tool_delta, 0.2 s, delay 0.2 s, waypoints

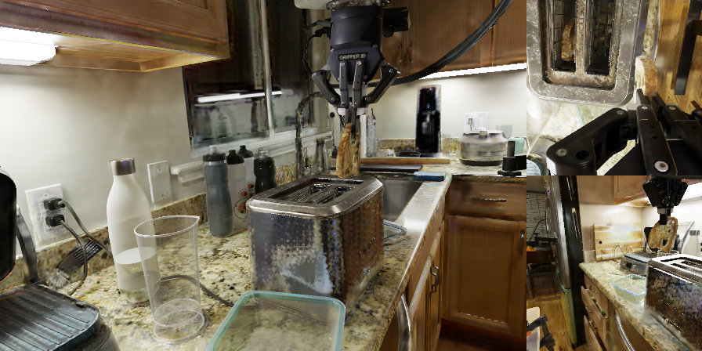R 137 31 531, -5 100 3, 85 6 -52, 7. Camera 348, -1 19 98, 100 7 0

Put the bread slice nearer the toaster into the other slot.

R531470511496501504501
